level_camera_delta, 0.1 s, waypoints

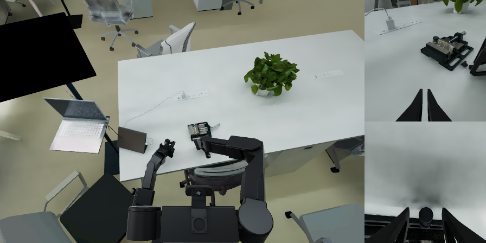R 106 1241 616, -13 94 32, -93 0 -38, 43. L -73 1179 598, 53 30 79, 83 0 -55, 6. Camera 1257, -1 84 55, 100 1 0

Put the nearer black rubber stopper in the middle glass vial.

R500501499500499500469 L499500501500500500501
